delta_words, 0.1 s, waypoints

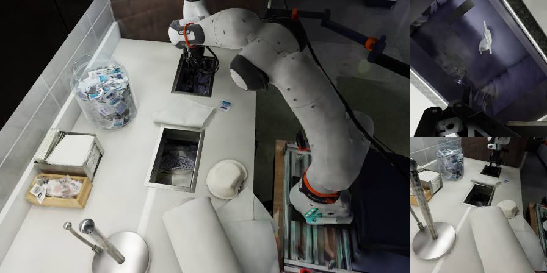R -38 873 1017, 0 100 -1, 70 0 -72, 88. Camera 917, 0 81 59, 100 0 0

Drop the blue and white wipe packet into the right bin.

R right 1 up 18 tipaway 1 cw 1 close 2
